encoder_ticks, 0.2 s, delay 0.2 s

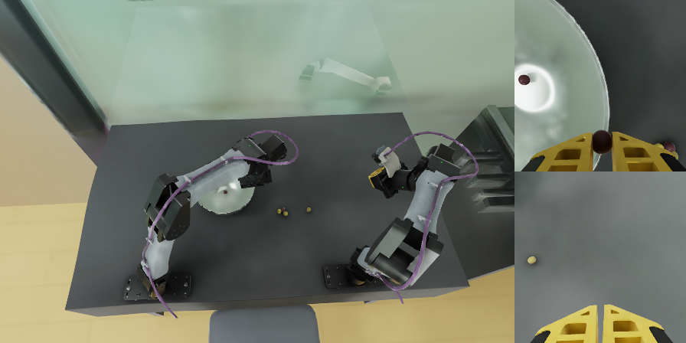R joints -39 73 63 -70 -43 -75, 248 -367 194, 53 45 -72, 65 -76 0, 0. L joints -52 117 103 -67 -14 -56, 297 -2 121, 28 2 -96, 9 -100 0, 8. Camera -183 10 986, 51 -3 -86, -6 -100 0
1605,2880,2768,1249,1561,1192,0,1461,3377,3225,1283,1892,1413,8

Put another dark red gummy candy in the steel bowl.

1605,2880,2768,1249,1561,1192,0,1622,3279,2935,1489,1942,1622,4
